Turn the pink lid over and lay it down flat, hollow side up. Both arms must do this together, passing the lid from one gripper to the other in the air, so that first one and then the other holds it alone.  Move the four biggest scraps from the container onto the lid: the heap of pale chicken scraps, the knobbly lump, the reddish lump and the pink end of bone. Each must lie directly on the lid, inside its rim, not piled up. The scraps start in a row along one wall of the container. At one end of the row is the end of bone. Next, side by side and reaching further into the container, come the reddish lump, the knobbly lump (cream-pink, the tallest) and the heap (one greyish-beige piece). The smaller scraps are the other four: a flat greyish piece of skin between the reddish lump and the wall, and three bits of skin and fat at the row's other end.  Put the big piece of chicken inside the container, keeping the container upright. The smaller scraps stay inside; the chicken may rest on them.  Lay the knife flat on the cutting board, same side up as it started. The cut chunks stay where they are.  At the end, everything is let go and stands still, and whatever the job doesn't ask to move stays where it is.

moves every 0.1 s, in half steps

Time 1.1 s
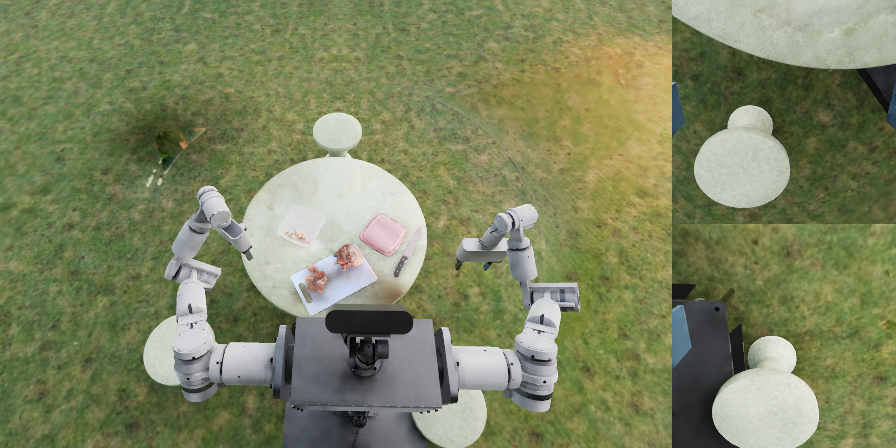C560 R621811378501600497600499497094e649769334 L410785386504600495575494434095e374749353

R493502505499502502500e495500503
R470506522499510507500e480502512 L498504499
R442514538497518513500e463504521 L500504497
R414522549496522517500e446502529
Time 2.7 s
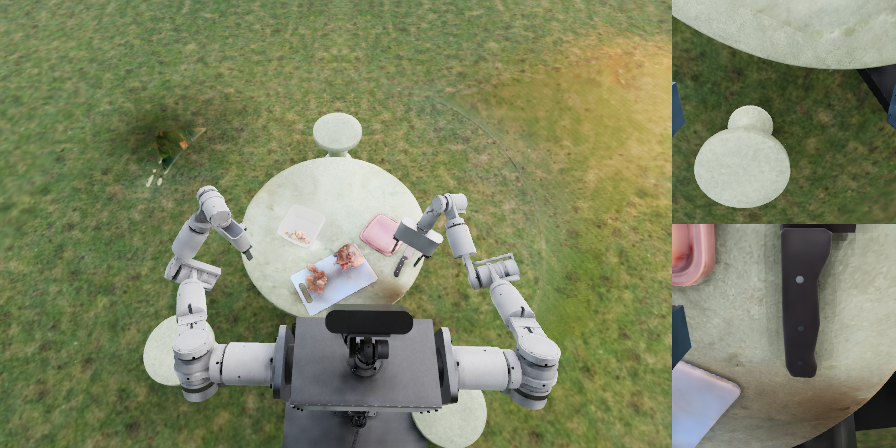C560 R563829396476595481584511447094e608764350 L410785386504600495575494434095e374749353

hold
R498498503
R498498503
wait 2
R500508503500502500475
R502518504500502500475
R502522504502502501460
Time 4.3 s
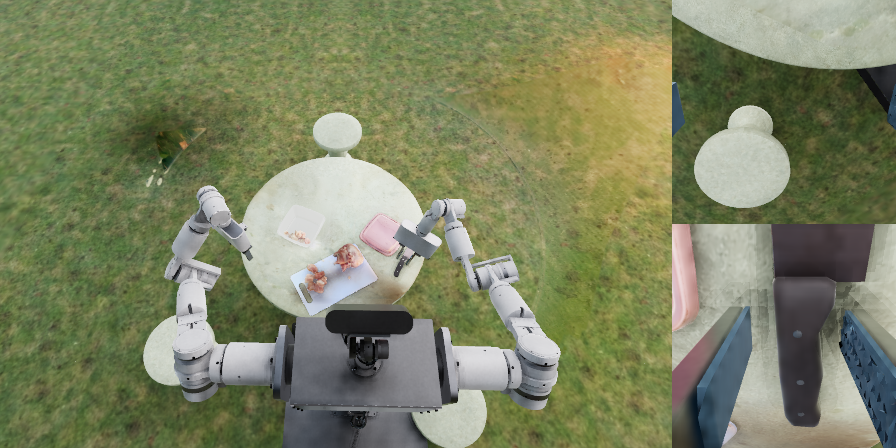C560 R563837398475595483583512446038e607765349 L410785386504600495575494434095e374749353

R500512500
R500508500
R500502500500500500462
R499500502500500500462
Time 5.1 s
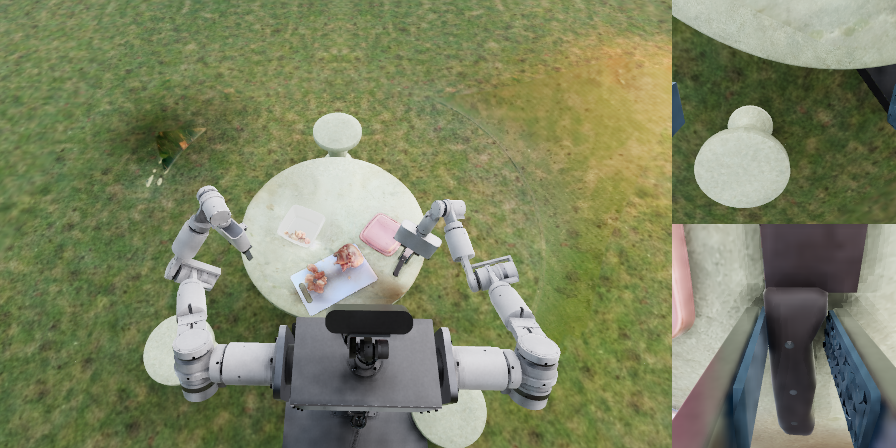C560 R564838398476596483583512446024e607766349 L410785386504600495575494434095e374749353

R500494500
R500486500
R500484500
R500484500
R500482500
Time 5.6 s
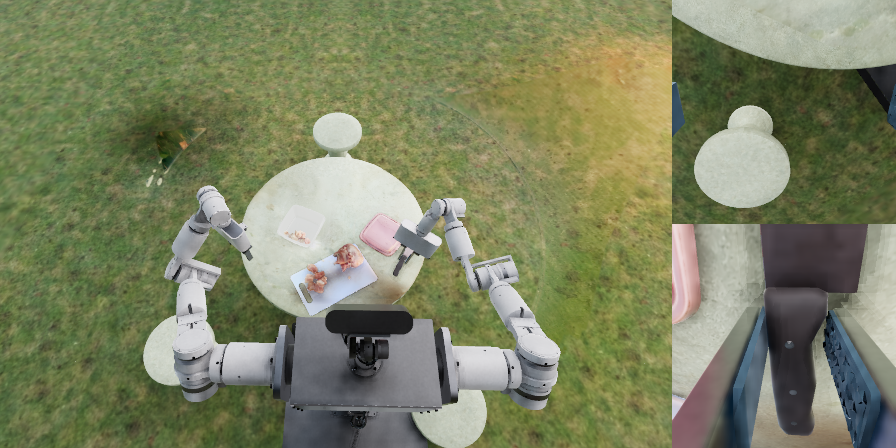C560 R563835397476595483583512446024e607765349 L410785386504600495575494434095e374749353

R500482500
R500490500
hold
hold
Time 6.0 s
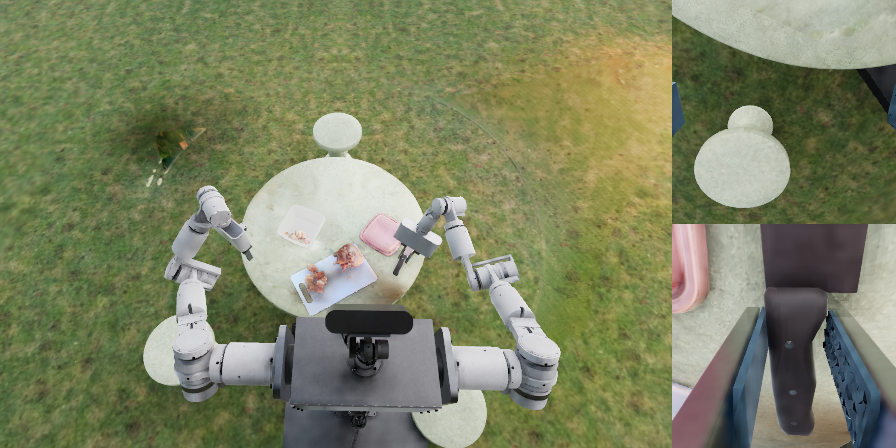C560 R563833397476595483583512446024e607765349 L410785386504600495575494434095e374749353

hold
R494500501e497500500
R483498499501504498490e493500499
R464494497502508497490e487500497
R447492493504510495490e478500498
R435490492504512495490e474498497
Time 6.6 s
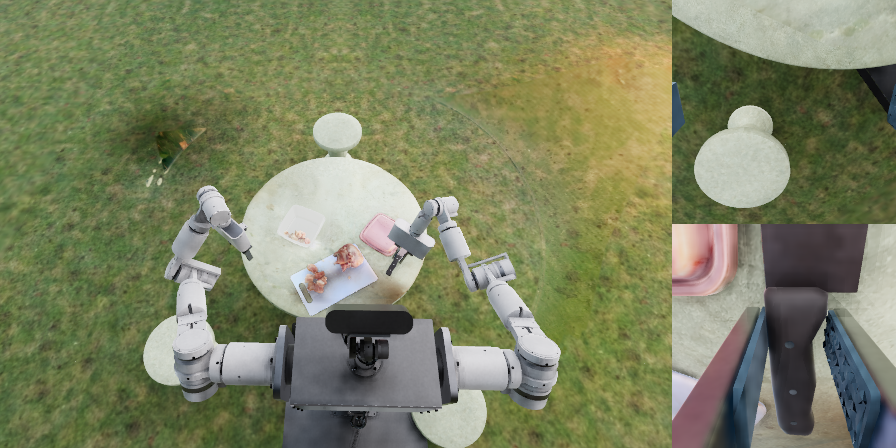C560 R555832396478596486579510440024e604765349 L410785386504600495575494434095e374749353

R423486487505514497490e470498496
R415482481505516497490e468500495
R410482474506516499490e465498495
R407482469506514499490e467498494
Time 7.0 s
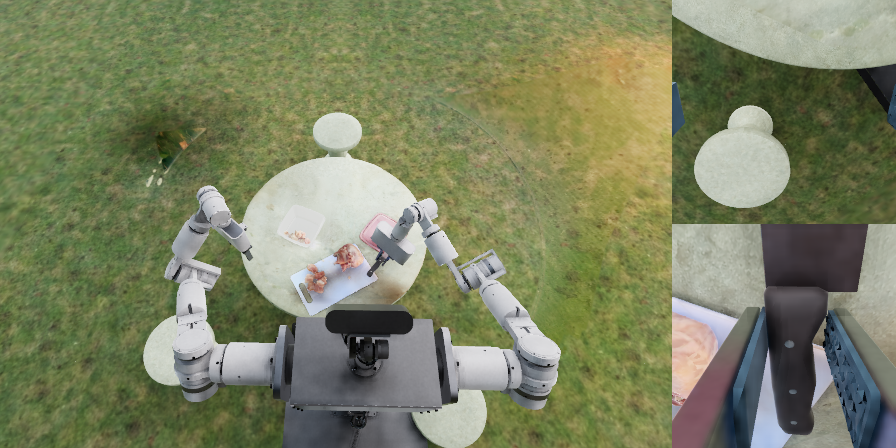C560 R537828392478597493571511430024e597765348 L410785386504600495575494434095e374749353

R409480463504516501490e465496495
R414480460506514502490e471498495
R423482459503512502490e472496493
R433484459503510502490e474496494
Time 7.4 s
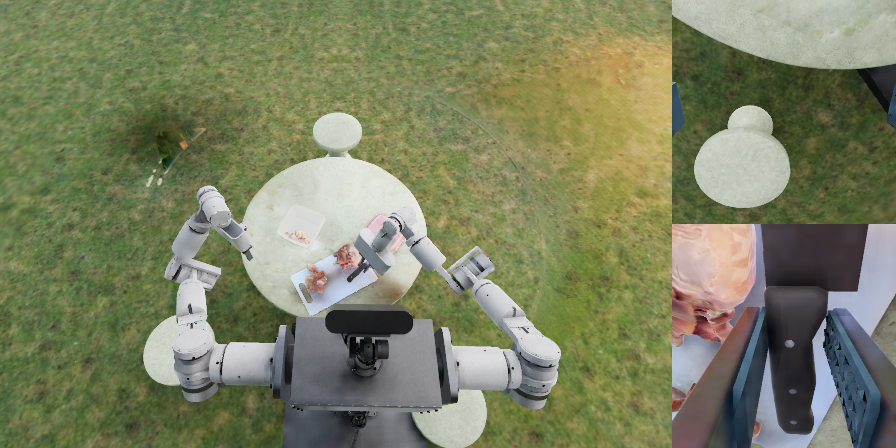C560 R519824384476597499562514423024e591764347 L410785386504600495575494434095e374749353

R443486465503510502490e481498495
R457490471500506503490e485498496
R477494484e493498499
R492498494e498500499
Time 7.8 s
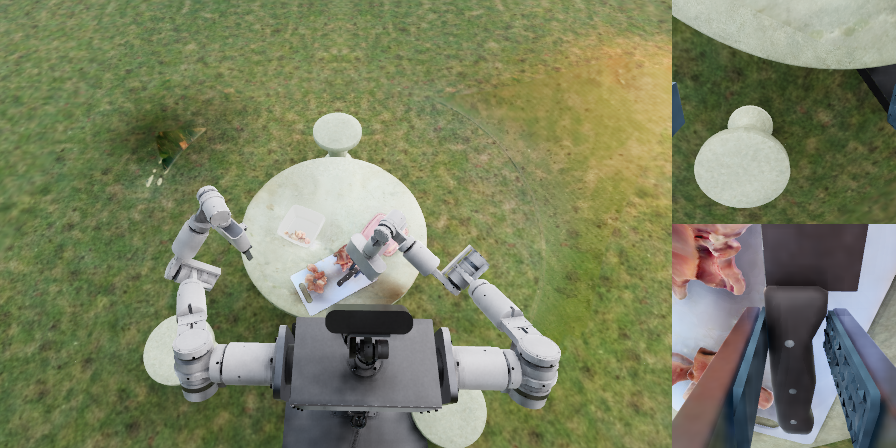C560 R511822379475597500559516421024e588763346 L410785386504600495575494434095e374749353

hold
hold
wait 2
R486506492502504501490e498506496
R455520467502510504490e487512487
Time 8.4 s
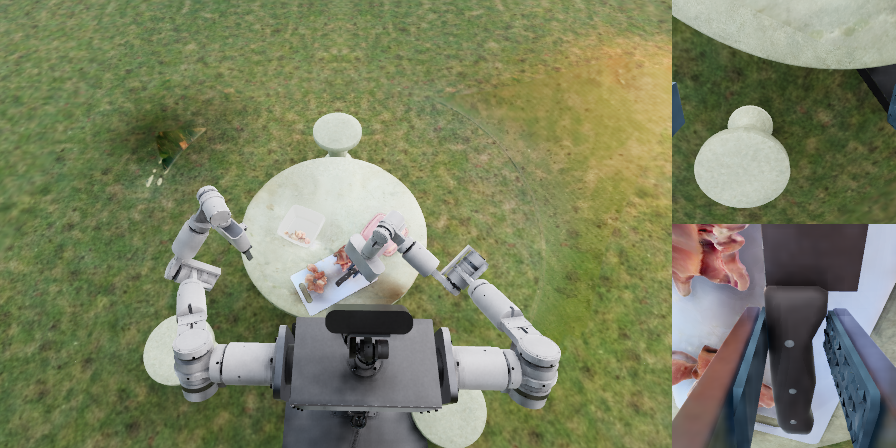C560 R509823378474597502557517419024e587763345 L410785386504600495575494434095e374749353

R423532439501512508490e476516478
R410536420500514510490e472518475
R413530420498512512490e470514476
R444518445498506509490e481510485
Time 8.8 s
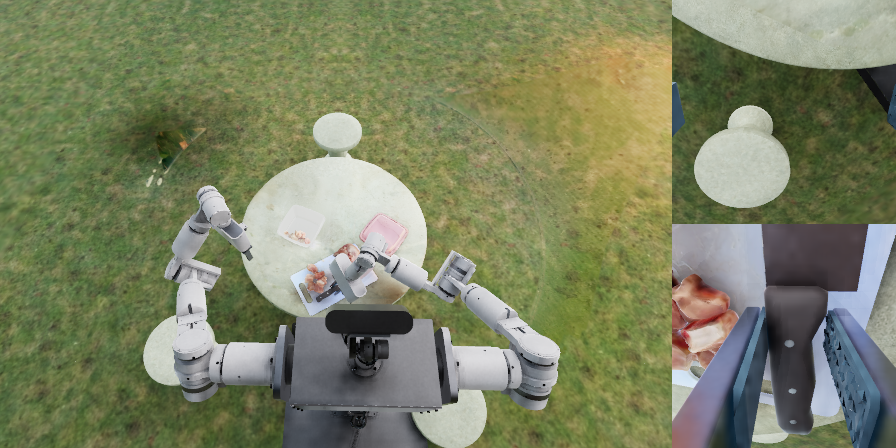C560 R492830363467594504547520414024e582767341 L410785386504600495575494434095e374749353

R480508477e492504494
R497502495
hold
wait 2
R500508503
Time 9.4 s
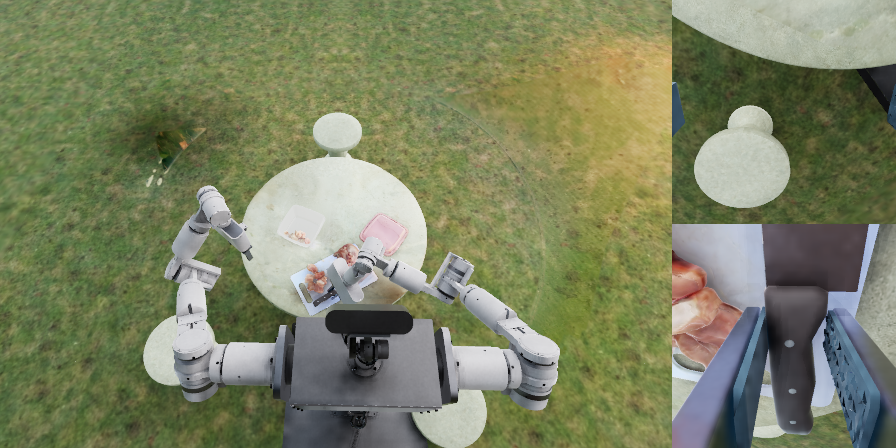C560 R490831360466594504547520414024e581768340 L410785386504600495575494434095e374749353

R500516503
R500518503
R500518503
R500516500
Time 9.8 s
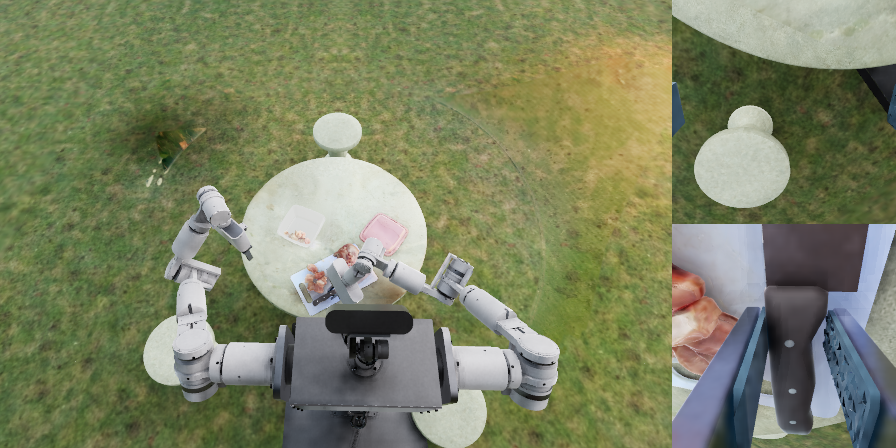C560 R489834361466594504546520414024e581768340 L410785386504600495575494434095e374749353

R500514500
R500508500500500500514
R500502500500502500512
R500500500500500500508
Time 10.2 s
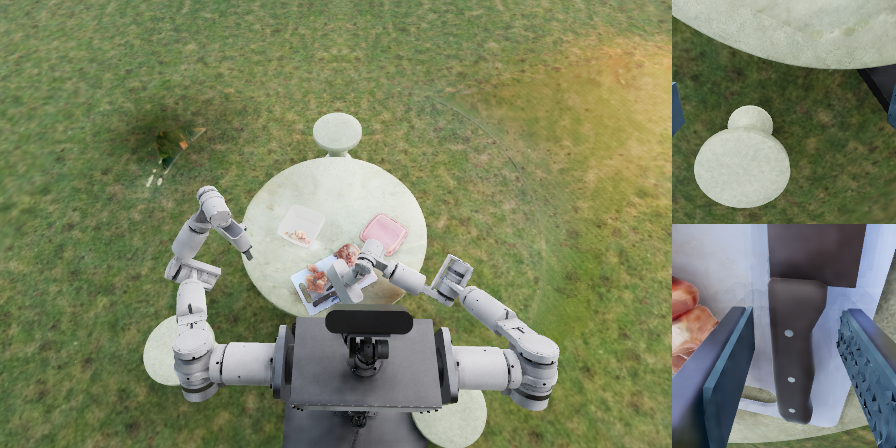C560 R489835361466594504546520414036e581769339 L410785386504600495575494434095e374749353

hold
hold
hold
R500490500
R500478500
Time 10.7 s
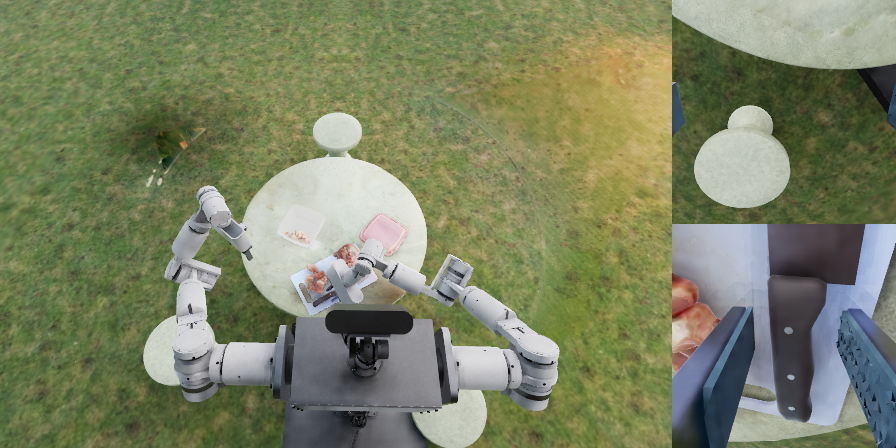C560 R489834361466594504546521414036e581769339 L410785386504600495575494434095e374749353

R500474500
R500474500
R500476500500500500519e500480516
R500478500500500500519e500478516
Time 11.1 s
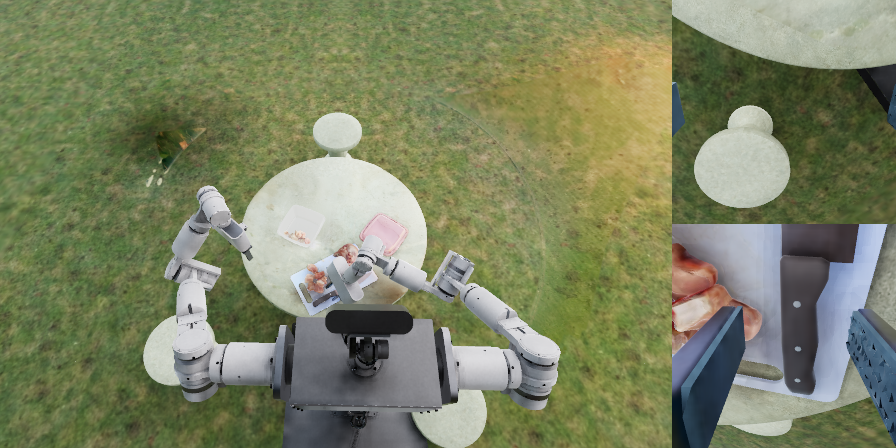C560 R489829361466594504546520414050e581766341 L410785386504600495575494434095e374749353

R500476503501500498530
R499476502500500500520
R500476500500500500530
R501478498500500500520
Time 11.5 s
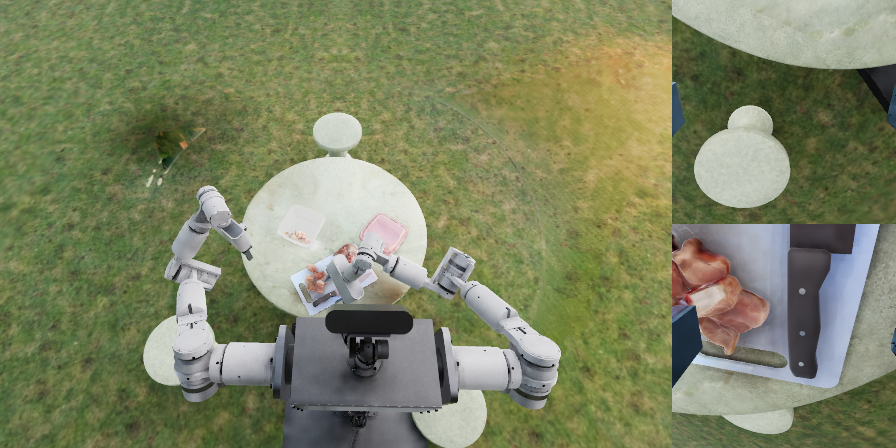C560 R490824361467594504546520414089e581763343 L410785386504600495575494434095e374749353

R500486500500500500510
hold
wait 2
R503500505503498500500e502500501
R509500517507494501500e509500505
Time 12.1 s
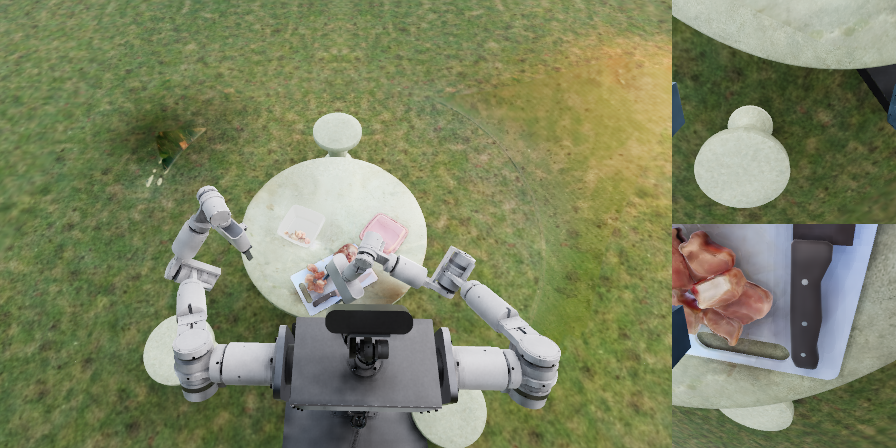C560 R490823361466594505547521415095e582763344 L410785386504600495575494434095e374749353

R519500531513488500500e519498508
R529500547518482497500e528496512
R539498560524478496500e536496516
R547494569529474495500e550496517
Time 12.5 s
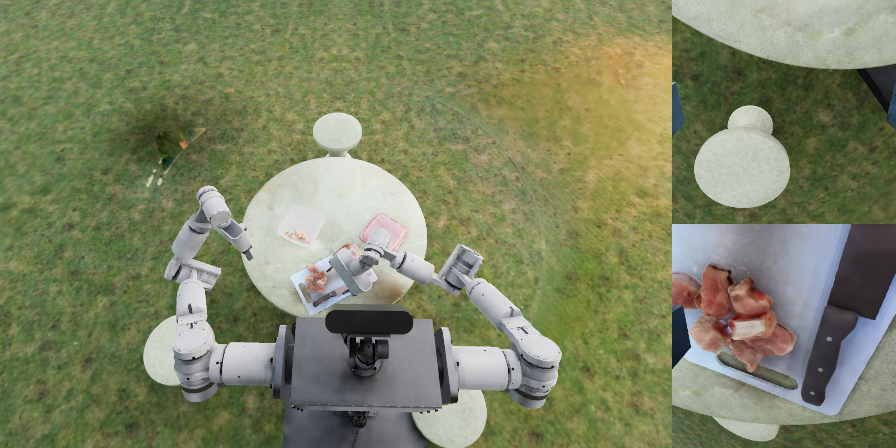C560 R496822372466593514560533427095e588762346 L410785386504600495575494434095e374749353

R557492576533468493500e556494519
R562488580536466490500e562492519
R567482582537464489500e566488517
R572476583540462486500e572486516
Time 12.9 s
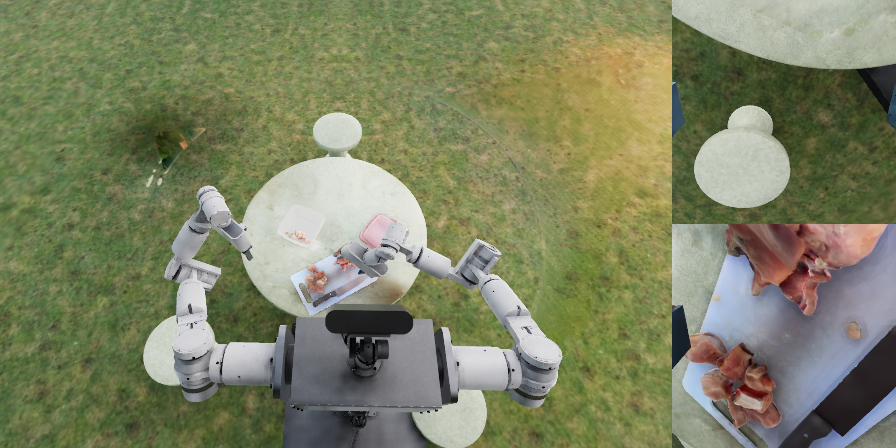C560 R510819389467589530579544458095e601760350 L410785386504600495575494434095e374749353

R577472582542460483500e574484513
R578470575542460480500e574482510
R579468568539462477500e573480508
R578464565537462476500e573476505
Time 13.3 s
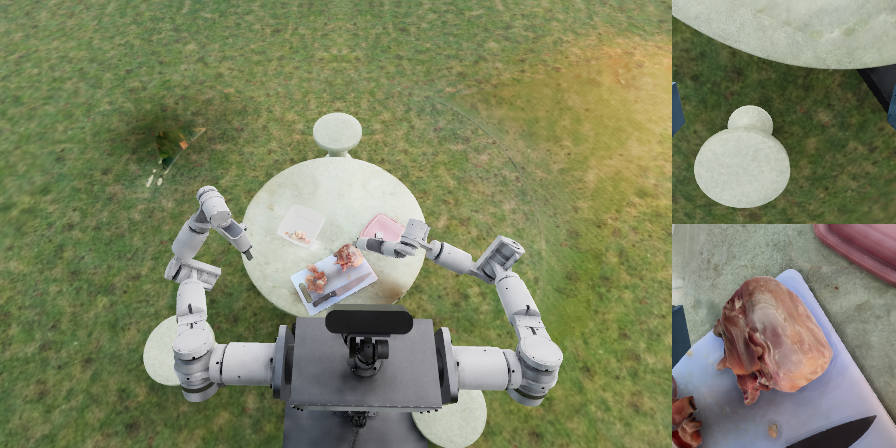C560 R526812404468583547593537499095e617756352 L410785386504600495575494434095e374749353

R575462557536464475500e568476501
R568462547533468475500e562478499
R561464539532470477500e558480495
R555468531527474478500e552482493
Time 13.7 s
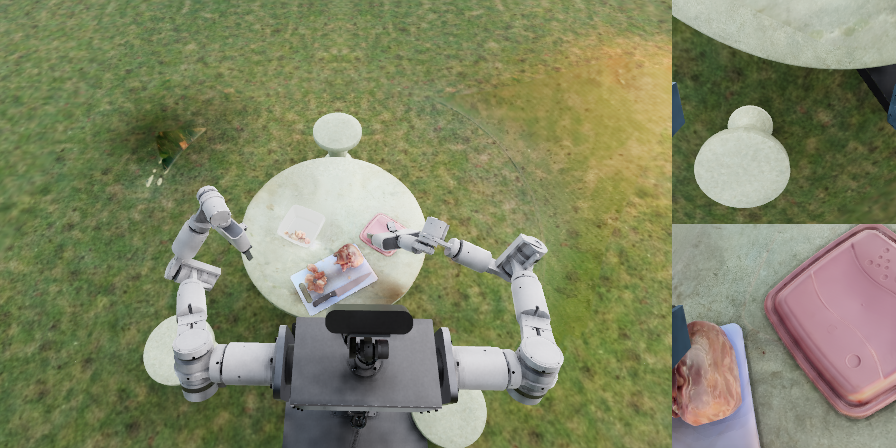C560 R540804414469575559594516529095e630752352 L410785386504600495575494434095e374749353

R547474525521480481500e543482494
R538478520518482484500e535484495
R527482514513488487500e527490496
R517490508506494492500e512494497
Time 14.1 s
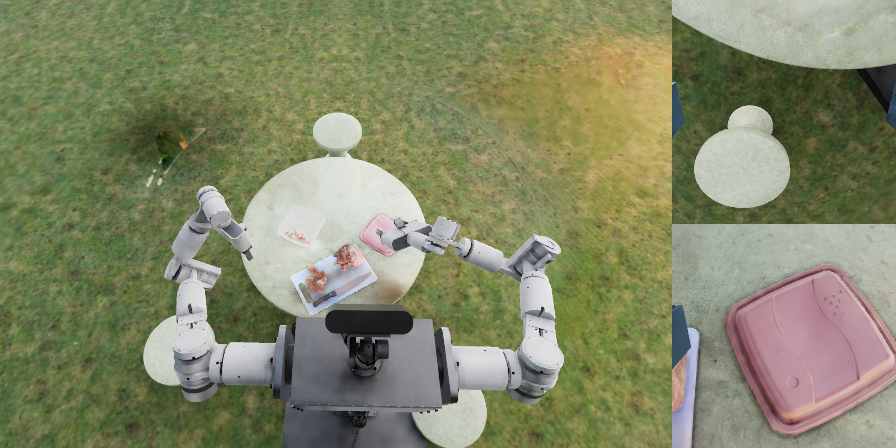C560 R546800418470571564591501541095e636749351 L410785386504600495575494434095e374749353

R506496502e507498498
hold
hold
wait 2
R498502506e498502499
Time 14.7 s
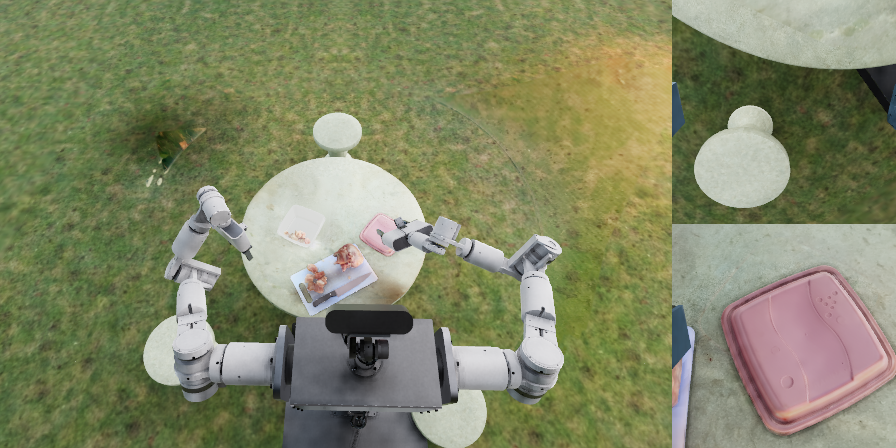C560 R547800418471571564591500542095e636749351 L410785386504600495575494434095e374749353

R486506517502500501500e488506503
R473512534502500504500e473512504
R461518548e459516506
R459528557500502503500e448520507
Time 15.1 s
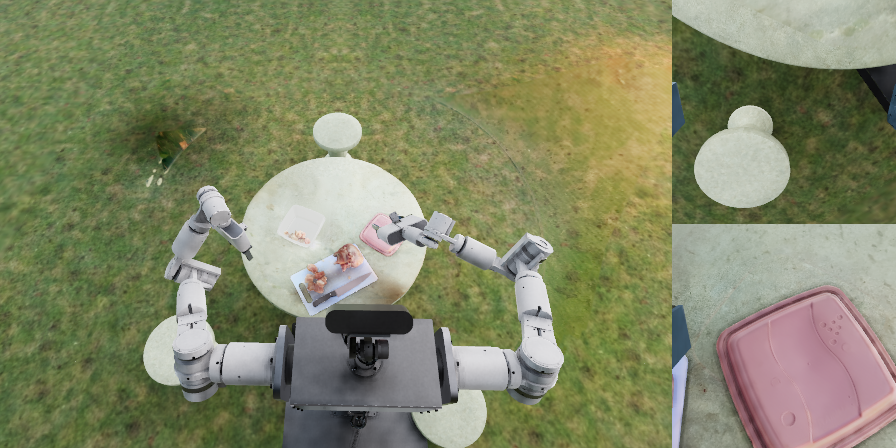C560 R542803427470570565591501541095e630751352 L410785386504600495575494434095e374749353

R453534559501502506500e442522505
R451544558e436524503
R453550555e430524501
R455556546e430522498
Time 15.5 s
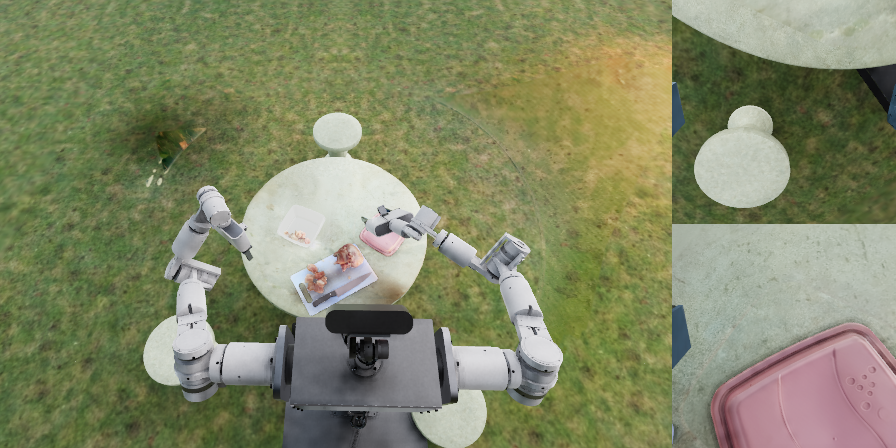C560 R533813440469569565591502541095e617756352 L410785386504600495575494434095e374749353

R463562537498500499500e433518495
R467564525e435516492
R475562516500500497500e443514491
R477552507498500496500e449510490
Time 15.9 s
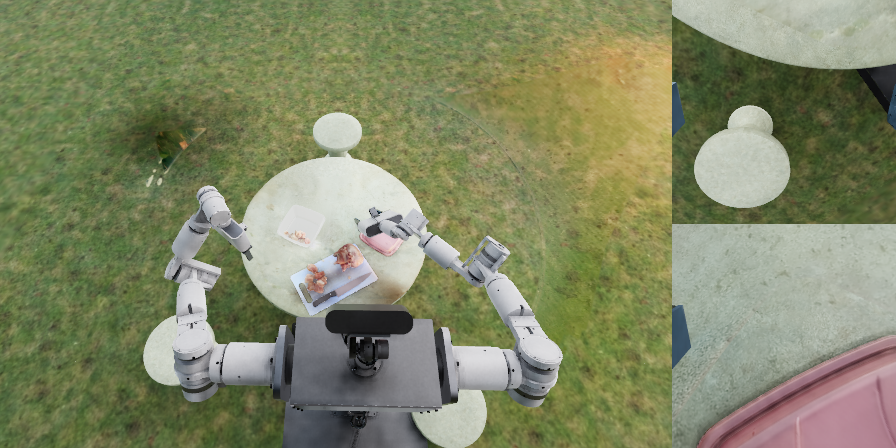C560 R527825445470570565591501541095e605759351 L410785386504600495575494434095e374749353

R482538503e462506493
R489522501e480504497
R497508500e494502498
hold
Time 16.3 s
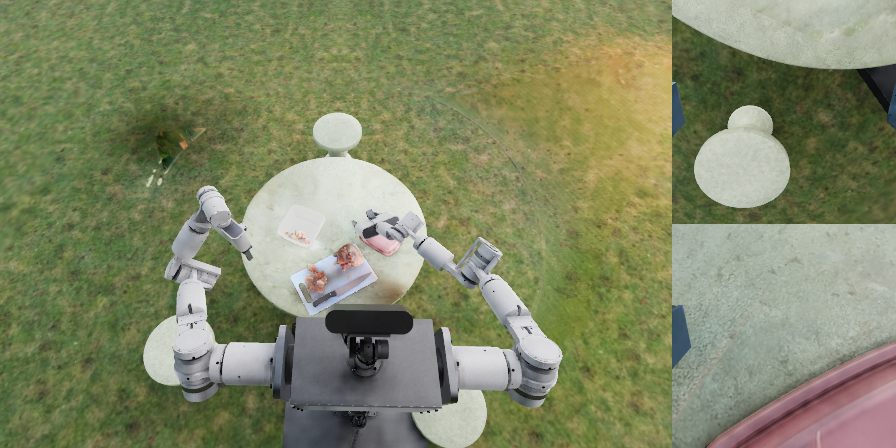C560 R525830445471571564591500541095e600760350 L410785386504600495575494434095e374749353

hold
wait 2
R498504499501500498460
R497508498501500498460
R496508499500498500460
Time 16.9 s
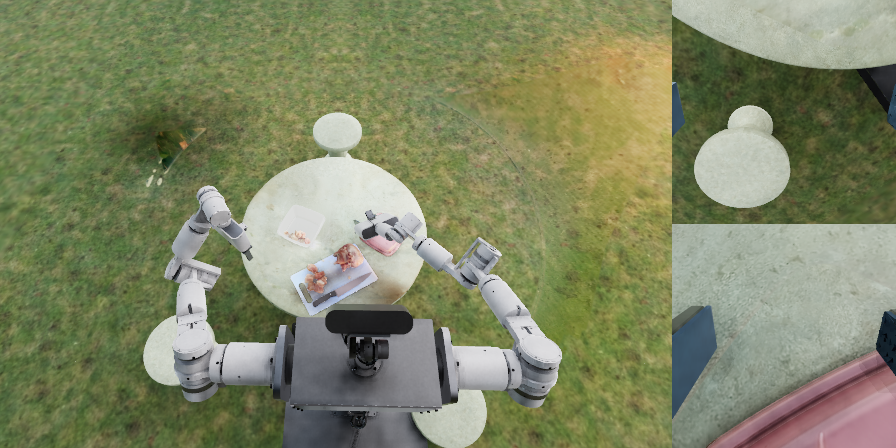C560 R524831445471570565591499541064e599761350 L410785386504600495575494434095e374749353

R497508500500500500460
R498510499500500500460
R498512499500500500460
R501514498500500500470
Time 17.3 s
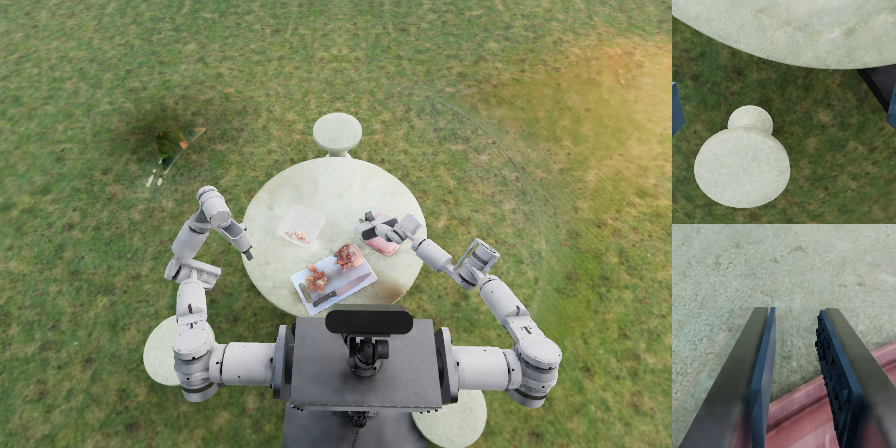C560 R524833445471570565591499541011e598761349 L410785386504600495575494434095e374749353

R500514497500500500484
R501516498
R502514497
R507512495
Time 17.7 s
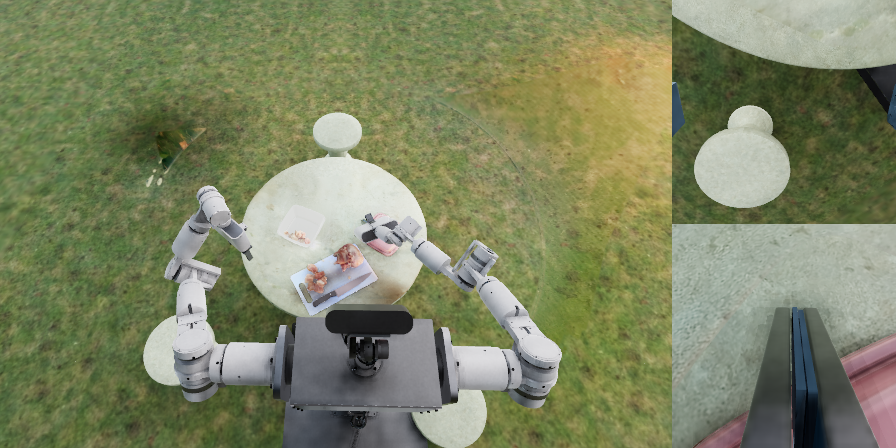C560 R524836444471571565591499542000e598762349 L410785386504600495575494434095e374749353

R509508495
R512502492
R516502490
R519502489
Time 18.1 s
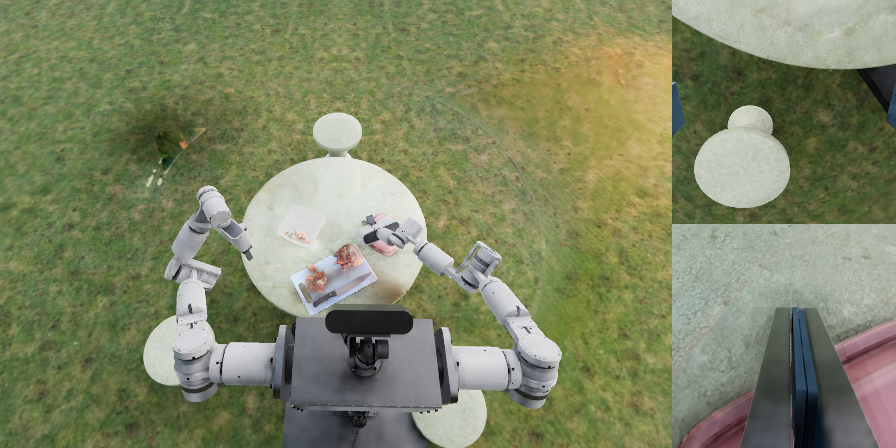C560 R526836443470570565591500542000e602764348 L410785386504600495575494434095e374749353

R520500488
R518500487
R520502488
R523502488
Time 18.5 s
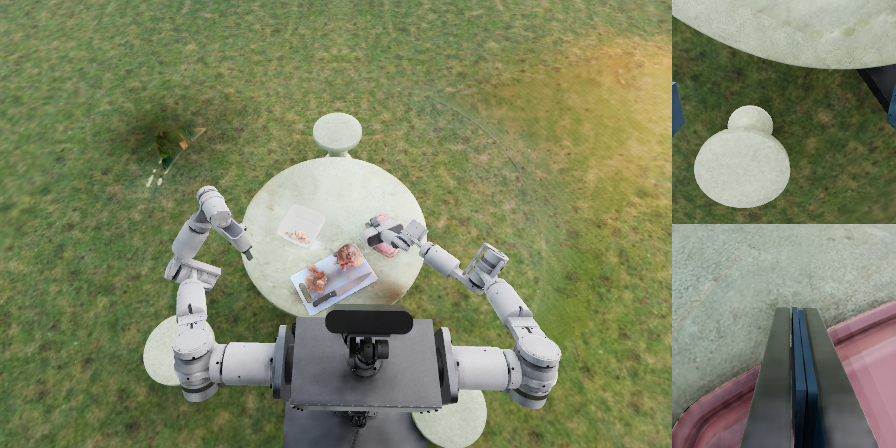C560 R529836440470570565591500542000e608766347 L410785386504600495575494434095e374749353

R521500486
R521502486
R521502486
R520502488
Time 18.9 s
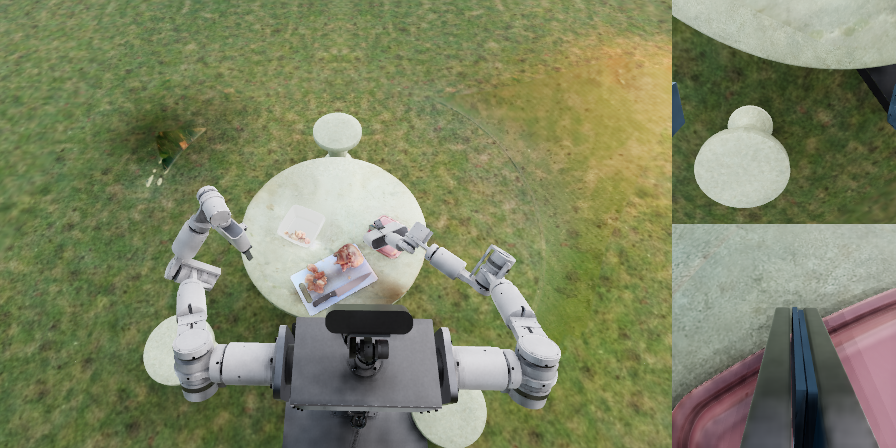C560 R533835437470569565591500542000e613767347 L410785386504600495575494434095e374749353

R521502486
R523502488
R523504488
R523504488
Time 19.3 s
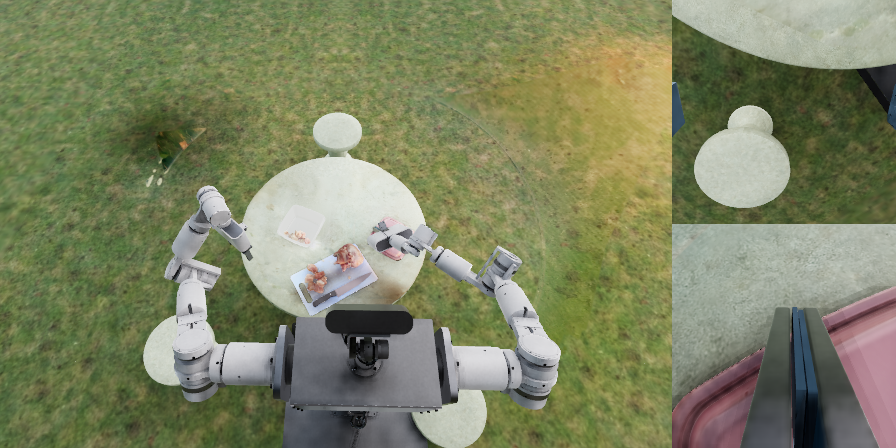C560 R537835435470569566591500542000e619768346 L410785386504600495575494434095e374749353

R523502488
R521502486
R522504485
R521502486
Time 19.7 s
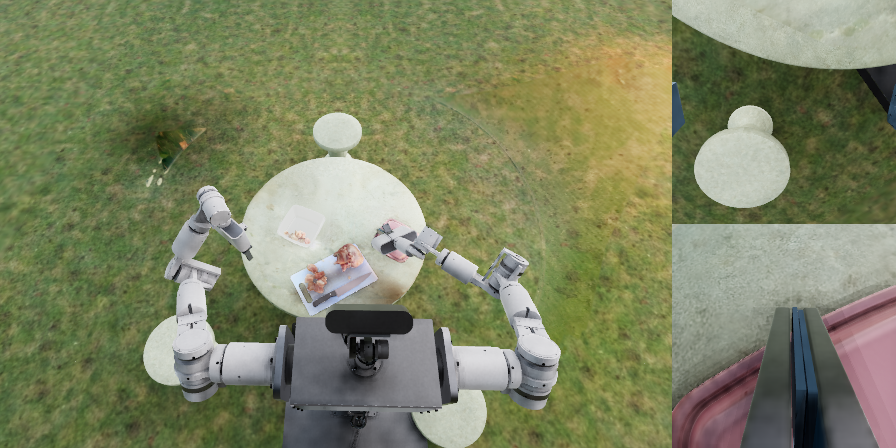C560 R541835432470569566591499542000e624768344 L410785386504600495575494434095e374749353

R523504488
R523502488
R521502486
R522504485
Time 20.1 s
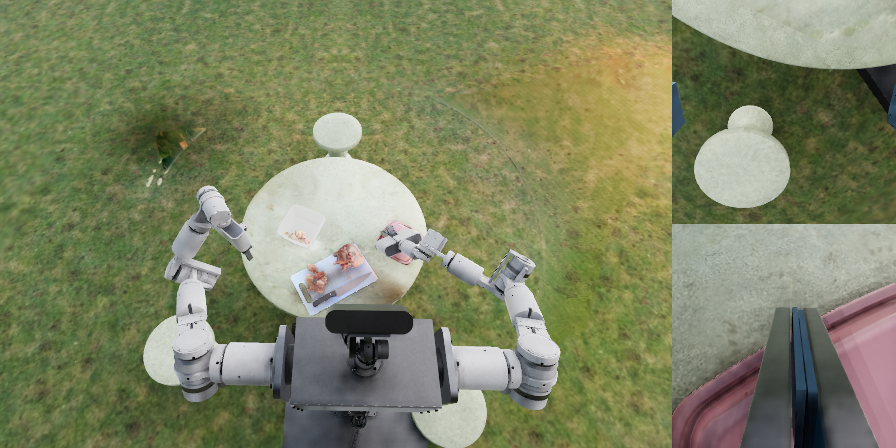C560 R545835429470569566591499542000e628769343 L410785386504600495575494434095e374749353

R524504486
R523504488
R521502486
R522502485
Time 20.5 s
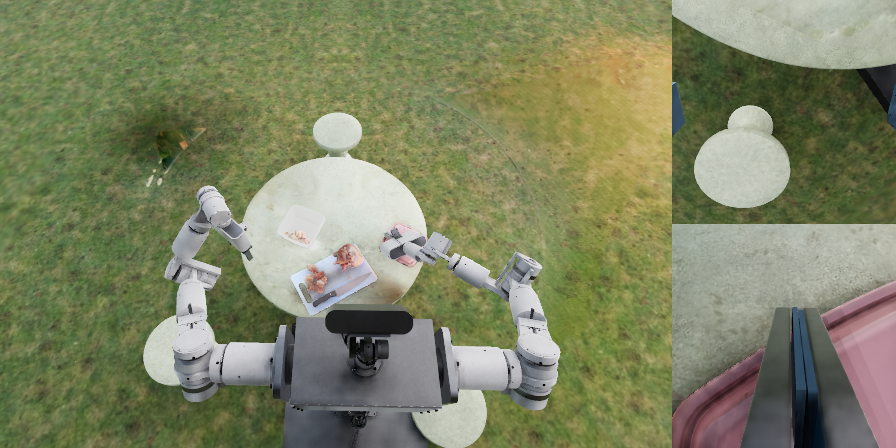C560 R549835427470569566591499542000e633769341 L410785386504600495575494434095e374749353

R524504486
R523504488
R521504486
R522504485
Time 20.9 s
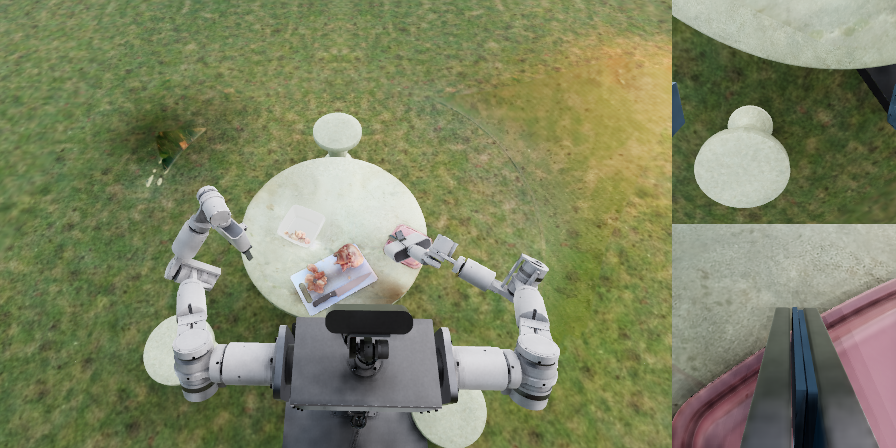C560 R553835424470569566591499542000e637769340 L410785386504600495575494434095e374749353

R521504486
R515504491
R504496498
R498488503
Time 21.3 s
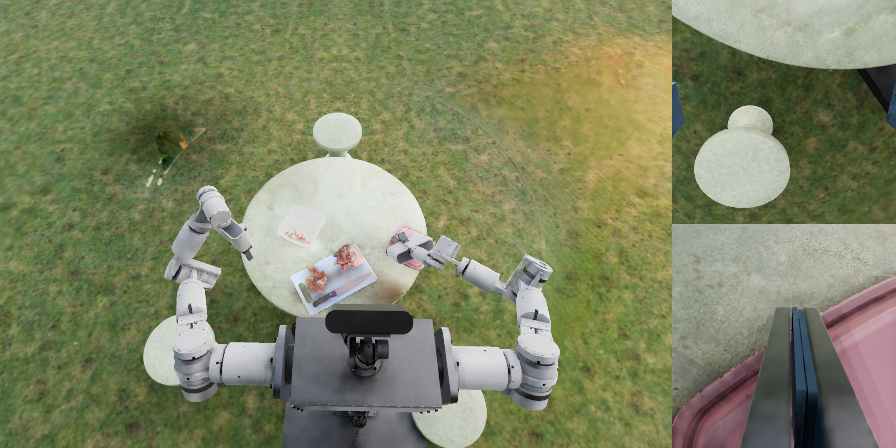C560 R555835422470569566591499542000e640768339 L410785386504600495575494434095e374749353

R499482502498500499514
R499476502500500500507
R502474501500500500526
R502474501500500500523
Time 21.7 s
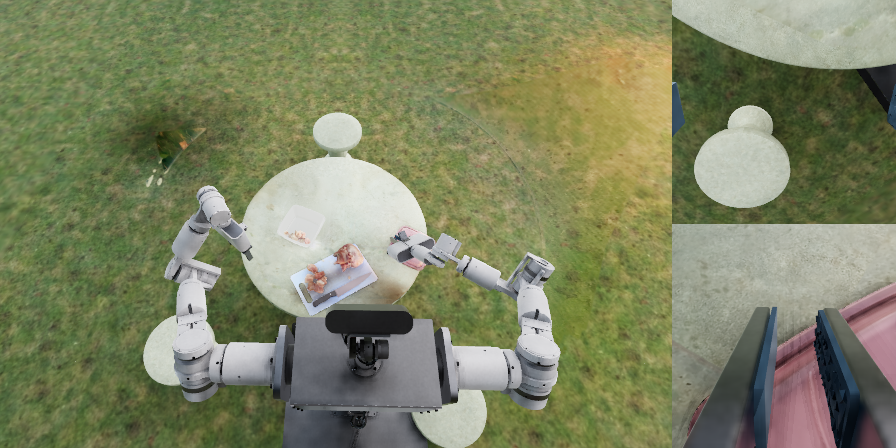C560 R555831422471570565591499542023e640766340 L410785386504600495575494434095e374749353

R500476500500500500540
R500476500500500500531
R502486501500500500519
R500496500500500500506
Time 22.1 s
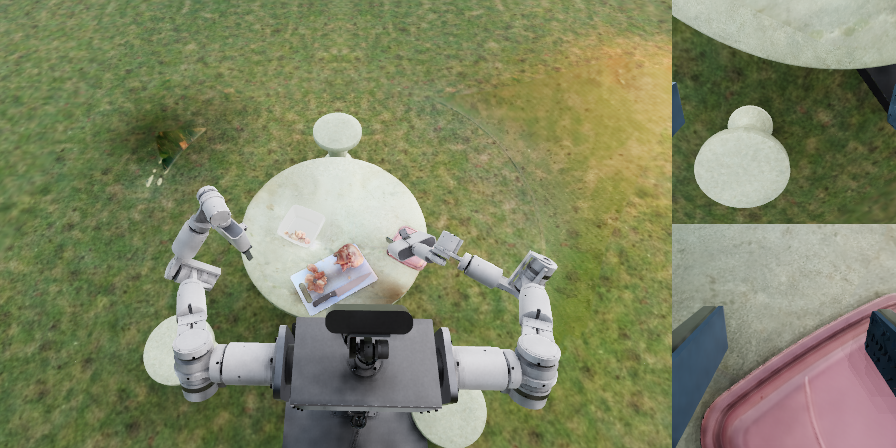C560 R556828422471571564591499542061e641764341 L410785386504600495575494434095e374749353

hold
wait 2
R501502511497502498500e488500506
R499508530488508493500e457498522
R487512538479512488500e423492536
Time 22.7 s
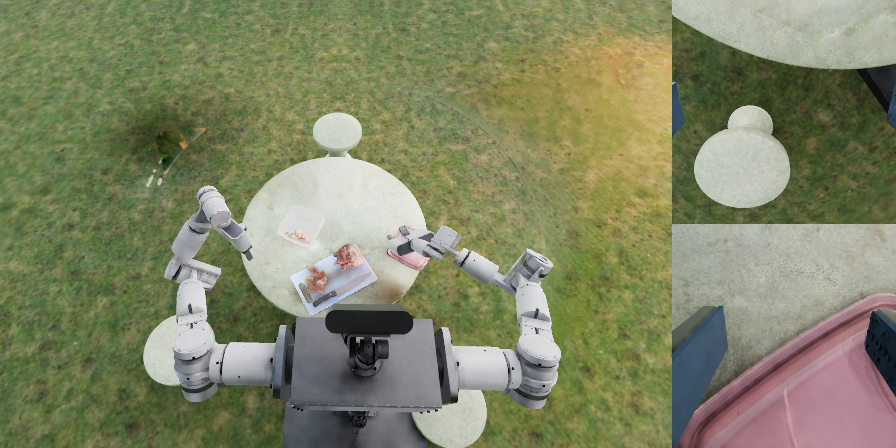C560 R557829426477576561592497538061e635764344 L410785386504600495575494434095e374749353

R472514526470510489500e406486540
R463510501469504493500e417484531
R471506492480502497500e445488517
R484502495493502499500e477496507
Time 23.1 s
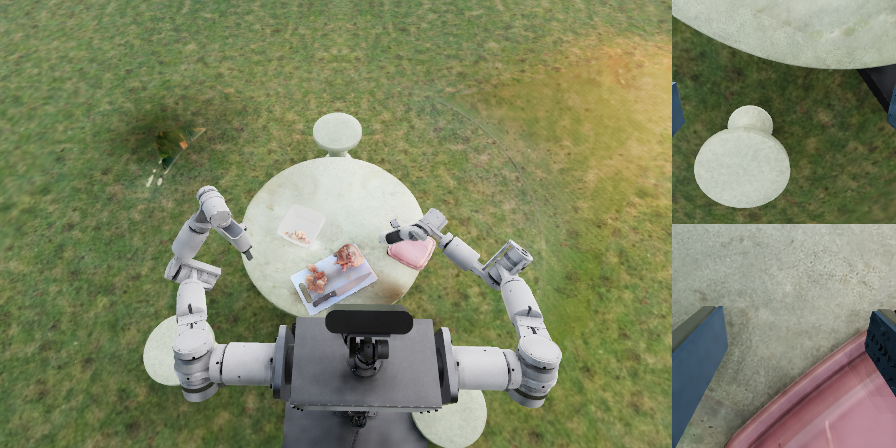C560 R551831427483586548594499535061e621761349 L410785386504600495575494434095e374749353

R496500499
hold
hold
hold
R499502502500500500460
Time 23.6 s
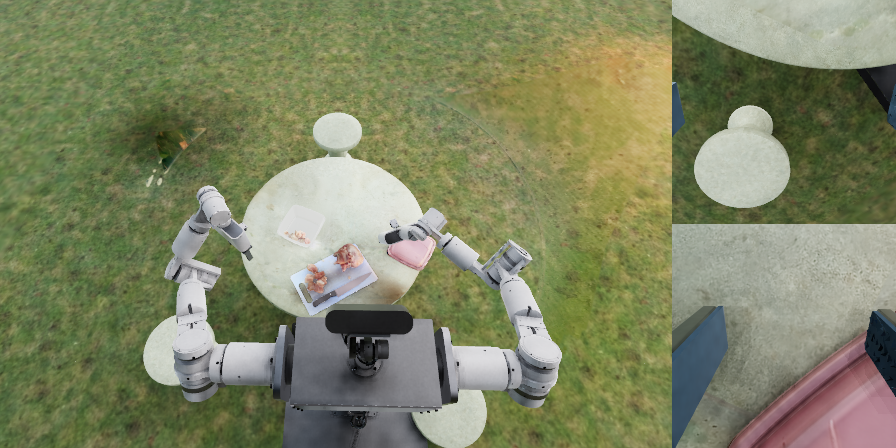C560 R551831427483586547594499535056e620761350 L410785386504600495575494434095e374749353

R499506502500500500460
R497508500500500500460
R497510500500500500464
R499510502500500500477
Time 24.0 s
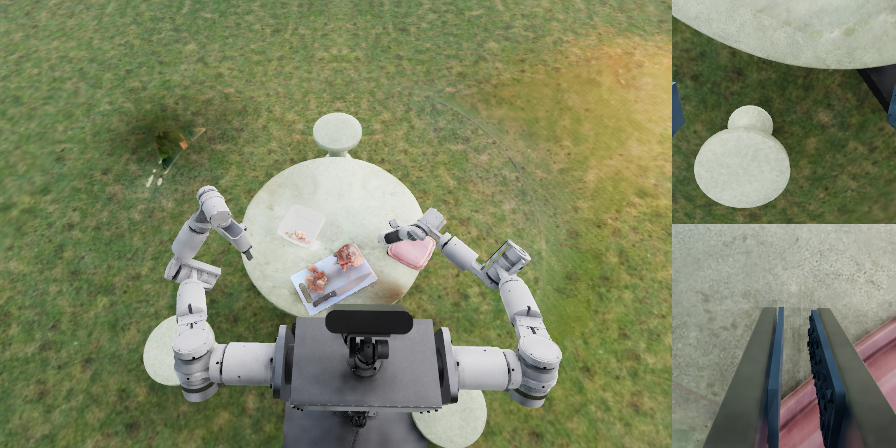C560 R550832427483586547594500534005e619762349 L410785386504600495575494434095e374749353

R500512500500500500490
R500514500
R500514500
R503514500
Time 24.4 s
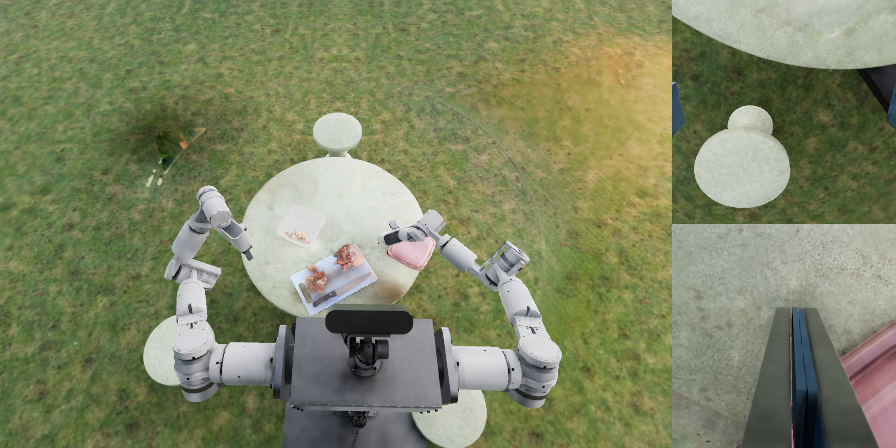C560 R550835428483586547594500534000e619763349 L410785386504600495575494434095e374749353

R504516498
R505512497
R508508496
R511504493
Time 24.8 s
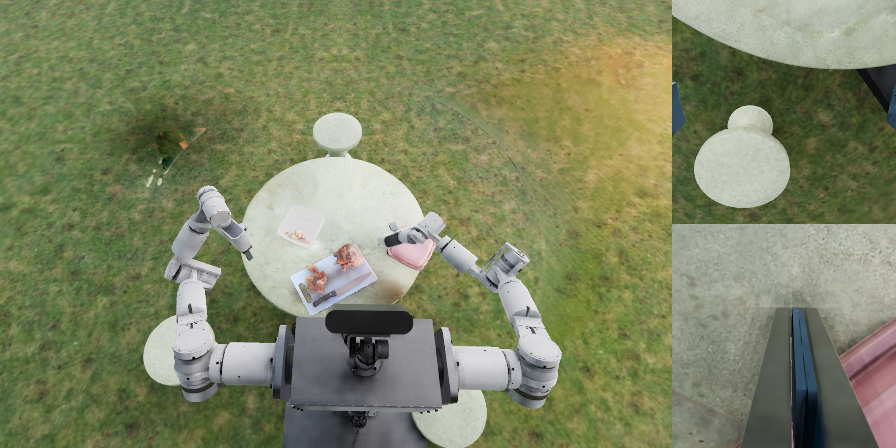C560 R551837427482586547594500535000e620764348 L410785386504600495575494434095e374749353

R515502491
R516502493
R519502492
R520502491
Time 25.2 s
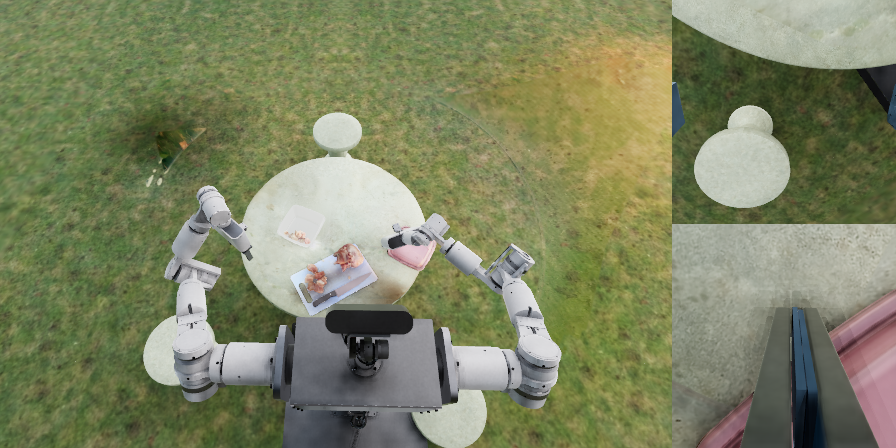C560 R554837425482586548594499535000e624764347 L410785386504600495575494434095e374749353

R519500489
R511500493
R502494501
R496488505
